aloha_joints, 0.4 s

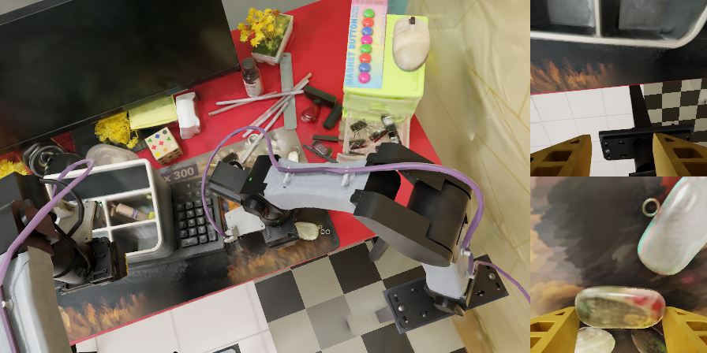R joints 47 111 70 -49 0 -41, 229 -3 19, 0 0 -100, 100 -4 0, 51. L joints 10 78 76 -89 0 16, 203 288 199, -1 0 -100, -9 -100 0, 36. Camera 0 3 865, 37 -2 -93, -32 -94 -11
[0.183, 1.355, 1.318, -1.548, -0.004, 0.271, 0.38, 0.828, 1.939, 1.216, -0.853, -0.001, -0.711, 0.55]

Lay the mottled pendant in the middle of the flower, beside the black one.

[0.183, 1.355, 1.318, -1.548, -0.004, 0.271, 0.39, 0.828, 1.962, 1.223, -0.847, 0.001, -0.730, 0.73]
